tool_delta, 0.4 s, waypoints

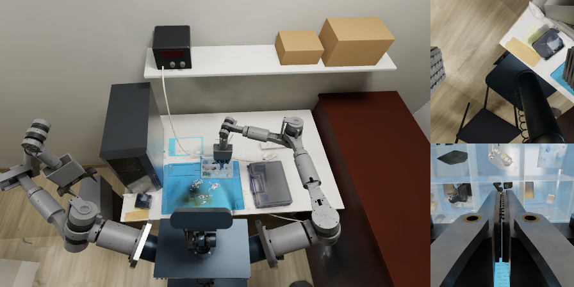R 57 1185 570, 1 100 0, 100 -1 -1, 0. L -525 918 335, 3 100 -4, 73 0 68, 81. Camera 1243, 1 86 51, 100 -2 0

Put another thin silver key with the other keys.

R500499523501500500499 L500500500500500500500
